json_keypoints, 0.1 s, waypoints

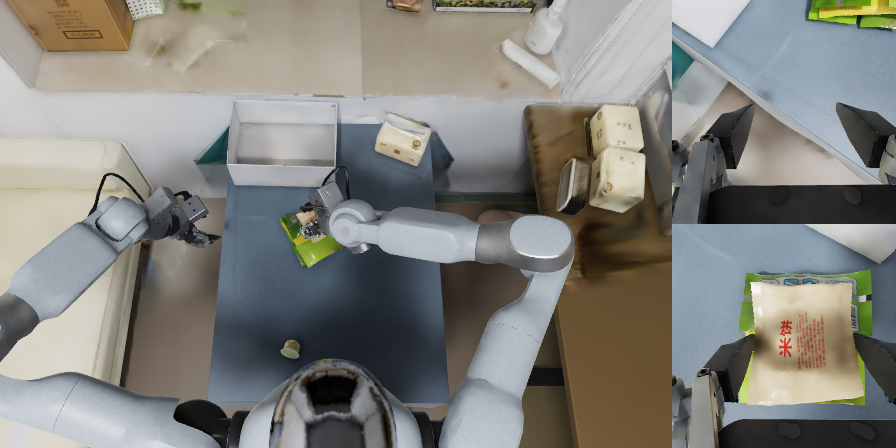R 513 33 102, 35 25 -90, 51 -86 -4, 81. L 484 301 133, 29 -41 -86, -81 -59 1, 70. Camera 38 8 1307, 36 -2 -93, 1 -100 2
{"right": {"points": [470.6, 2.9, 209.8, 487.1, 76.6, 103.7, 539.2, -10.2, 99.9]}, "left": {"points": [448.9, 349.9, 236.6, 447.5, 274.0, 133.4, 520.5, 327.2, 132.7]}}

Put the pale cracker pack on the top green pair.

{"right": {"points": [478.2, 4.2, 175.8, 496.8, 74.3, 68.9, 544.0, -9.2, 65.4]}, "left": {"points": [448.8, 349.9, 235.9, 447.4, 273.9, 132.6, 520.4, 327.4, 131.9]}}
